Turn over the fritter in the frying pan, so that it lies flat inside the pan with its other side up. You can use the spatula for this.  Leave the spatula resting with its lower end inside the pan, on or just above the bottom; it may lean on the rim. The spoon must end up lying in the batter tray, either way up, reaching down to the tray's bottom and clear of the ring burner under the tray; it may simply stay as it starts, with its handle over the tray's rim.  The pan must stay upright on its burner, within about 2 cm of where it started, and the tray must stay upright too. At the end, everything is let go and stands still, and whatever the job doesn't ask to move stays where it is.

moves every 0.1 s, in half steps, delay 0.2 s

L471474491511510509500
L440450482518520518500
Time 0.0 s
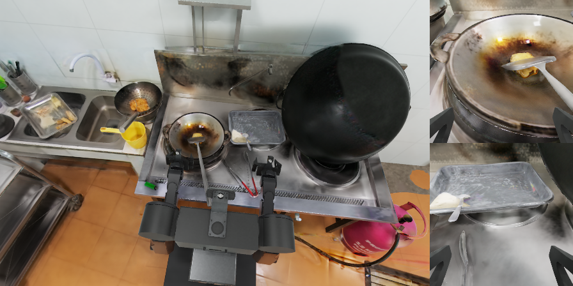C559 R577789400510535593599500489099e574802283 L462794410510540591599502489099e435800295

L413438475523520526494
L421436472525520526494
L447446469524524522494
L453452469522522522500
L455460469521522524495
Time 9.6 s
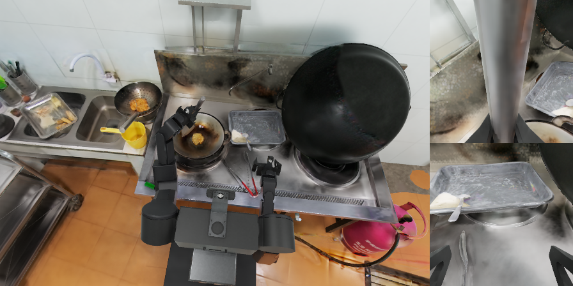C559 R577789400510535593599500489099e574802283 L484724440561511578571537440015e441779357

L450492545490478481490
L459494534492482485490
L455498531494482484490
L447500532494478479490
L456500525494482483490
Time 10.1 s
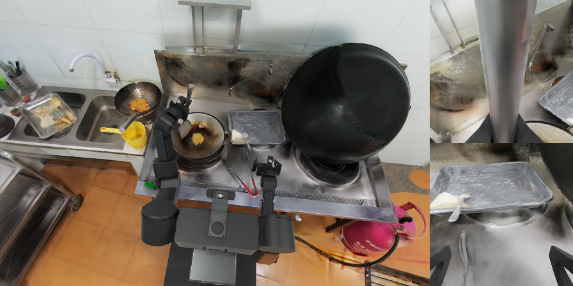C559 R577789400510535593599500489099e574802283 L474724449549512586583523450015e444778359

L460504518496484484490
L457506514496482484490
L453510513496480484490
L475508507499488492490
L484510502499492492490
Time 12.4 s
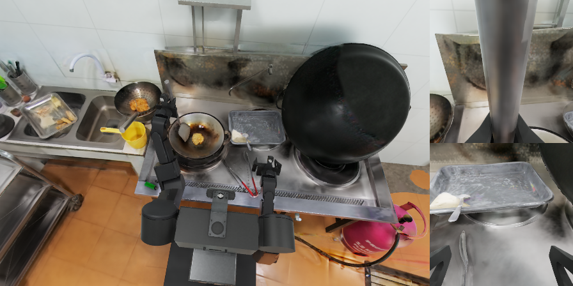C559 R577789400510535593599500489099e574802283 L454731456525510596597497475015e448782355

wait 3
L498512502498502500490
L498524504
L493534509496502496490
L489544511491504493490
L477544514490504483490
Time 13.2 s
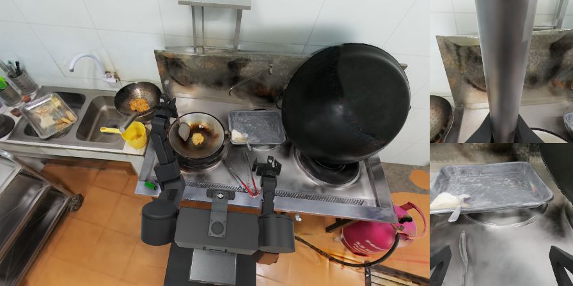C559 R577789400510535593599500489099e574802283 L454732456525509596597497475015e448783355

L465544516490502477490
L454546519489502475490
L450548519489502473490
L442556522487500467490
L440564524484502463490
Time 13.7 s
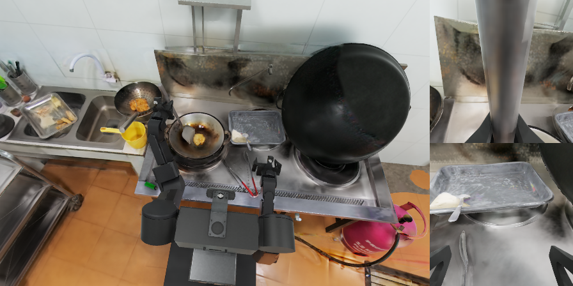C559 R577789400510535593599500489099e574802283 L447740458529509595594478473015e448784353

L462550518488502477490
L461550516490500479490
L462560518489502473490
L466558518487502475490
L467562515488502477490
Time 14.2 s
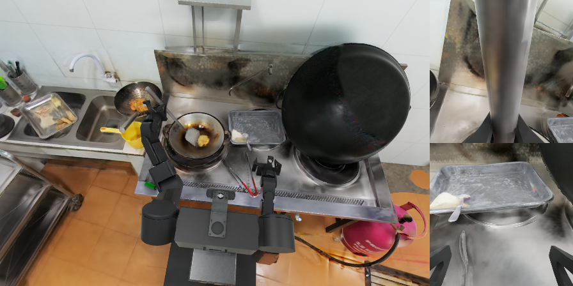C559 R577789400510535593599500489099e574802283 L438750461533507594585454474015e446784352

L473570515489504471490
L475582515485504467490
L479580512485502471490
L493552509490502483490
L501550506490504483490
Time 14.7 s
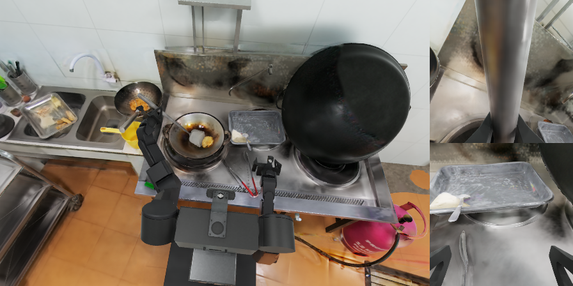C559 R577789400510535593599500489099e574802283 L431762464535506594572435478015e444784352

L503550506492504481490
L501548506492504481490
L502542504492504485490
L504536504493502487490
L506536501493502487490
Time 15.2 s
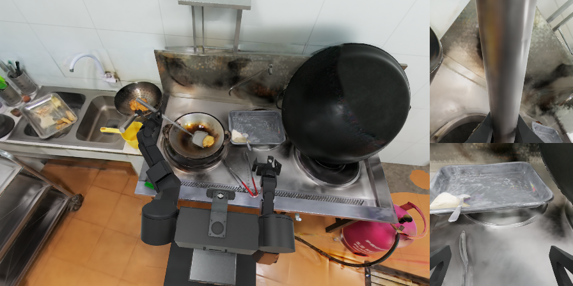C559 R577789400510535593599500489099e574802283 L430769465536505593564426479015e444785351

L506532501495502486490
L510530501495502486490
L516528500495504486490
L518526500495504486490
L514524501495502488490
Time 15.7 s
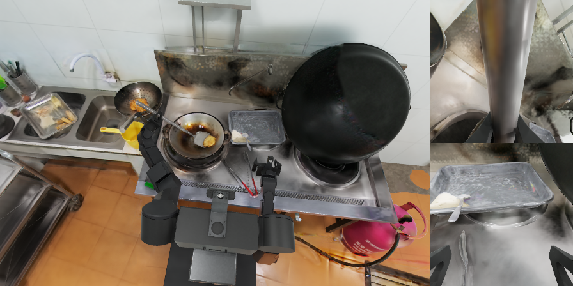C559 R577789400510535593599500489099e574802283 L430773465536505593558421481015e445785351

L510518501497502490490
L508514501499502494490
L506512501
L506512501
L506512501498504496490
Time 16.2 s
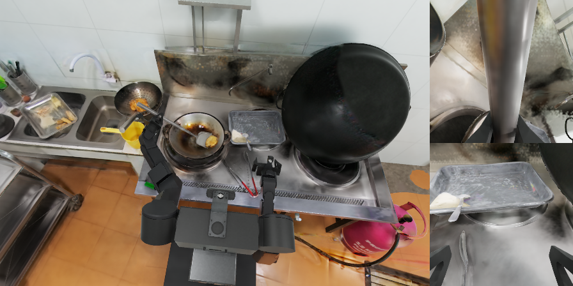C559 R577789400510535593599500489099e574802283 L431775464537505593555419482015e446786351

L506512501498504496490
L502510502
L500506502
L502506500
L502504500
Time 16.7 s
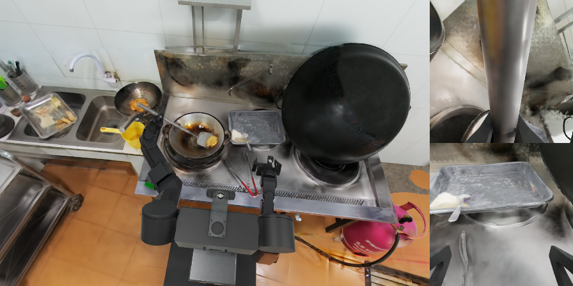C559 R577789400510535593599500489099e574802283 L431776465537504593553417482015e446786351

hold
hold
L519460494501500512490
L535418488502500522490
L552376482509500533490
L558368482513500533490
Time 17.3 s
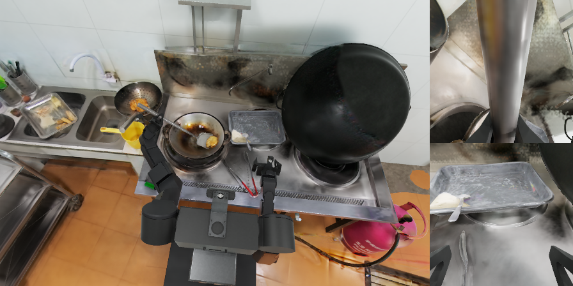C559 R577789400510535593599500489099e574802283 L433773464537510592558420485015e448785351

L560368480515500533490
L560366480515498533490
L566366479519498532490
L572368478522500534490e510486519
L582382479519502532490e502484520
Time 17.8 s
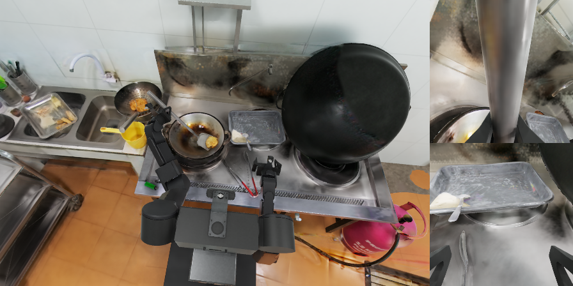C559 R577789400510535593599500489099e574802283 L448751460535517592578440481015e455784354

L586392481520504536490
L575406482519506528490
L573416482516508522490
L567428485514506521490
L541444488513504513490e487488513
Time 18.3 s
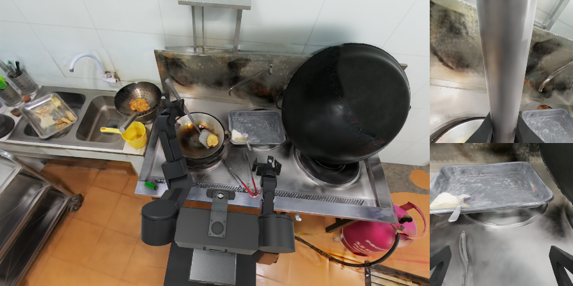C559 R577789400510535593599500489099e574802283 L467734458536519592589464473015e457781358

L543446484515504512490e483488512
L552448480516506518490
L558444478516504520490
L539450484513502511490
L544446479515504510490e490484515
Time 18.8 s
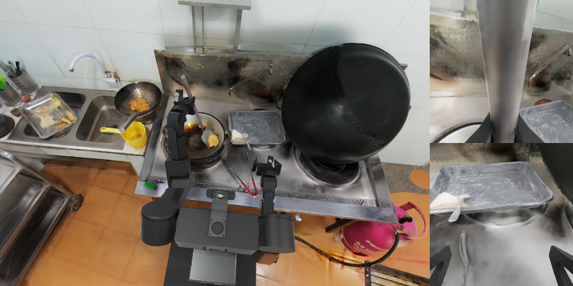C559 R577789400510535593599500489099e574802283 L481729456538520590592479466015e457778361

L556450474516506516490e488484515
L571448468519510524490
L534452478515502512490
L538454474515504510490
L553458468516504516490e495484515
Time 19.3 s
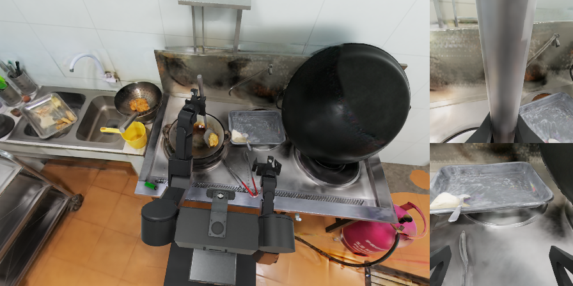C559 R577789400510535593599500489099e574802283 L494724453541520589591493460015e457775363

L574454460518508518490e498480518
L547456471515506512490
L535460470515504510490
L547464465518504514490
L568464455520508518490
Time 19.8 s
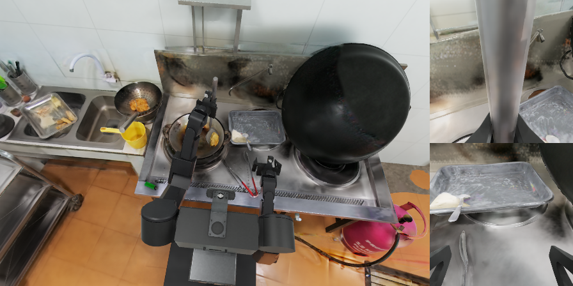C559 R577789400510535593599500489099e574802283 L506722448542521588590506456015e457773366

L549466465515508508490e495484515
L548468463513508509490e492482515
L552468456518508514490
L557470452520508518490
L538472464515508508490
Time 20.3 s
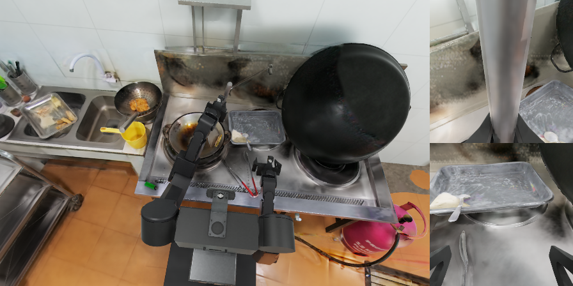C559 R577789400510535593599500489099e574802283 L519721442544521587585522452015e458771367

L542476459515508507490
L551478450519510512490e497488510
L568484437520514516490e499484512
L542480455515510510490
L524480459517508508490
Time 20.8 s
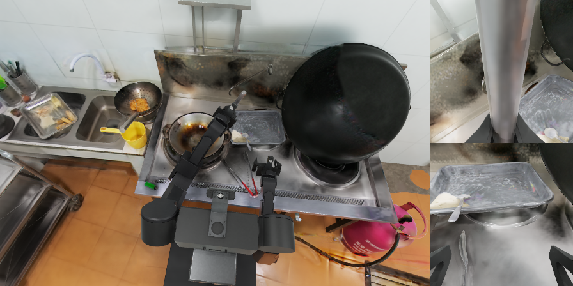C559 R577789400510535593599500489099e574802283 L534723432549520585576538447015e459770368

L531486451521512512490
L544494437522516514490
L529502431520518514490e476498502
L513506432519520512490e462500500
L502506439517518512490
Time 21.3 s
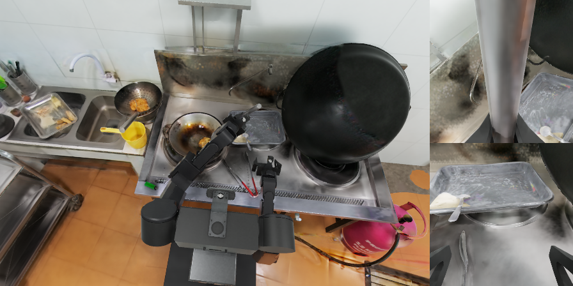C559 R577789400510535593599500489099e574802283 L542724423554517582566552446015e458769369

L500494460510510503490
L498490462510512501490
L494492462510514501490
L486494463510512501490
L489494467508510501490
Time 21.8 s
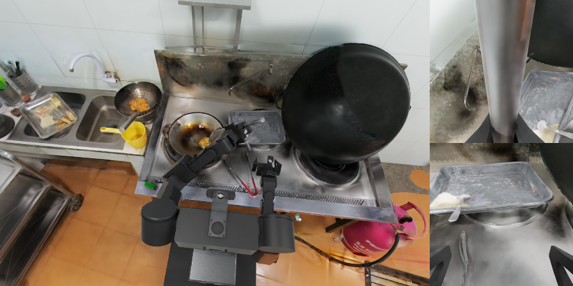C559 R577789400510535593599500489099e574802283 L542728415561516577555561443015e452769368

L493490467508510499490
L495488470508508499490
L493490471508508499490
L495492470508508499490
L493492473508508499490
